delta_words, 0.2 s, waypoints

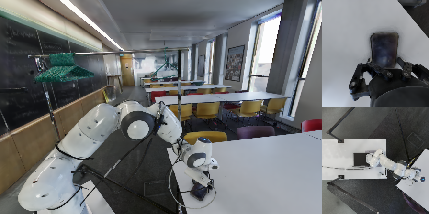R 224 721 629, 0 100 1, -72 -1 70, 88. Camera 721, -1 29 96, 100 3 0

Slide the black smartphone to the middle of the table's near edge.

R left 21 up 5 away 3 cw 5
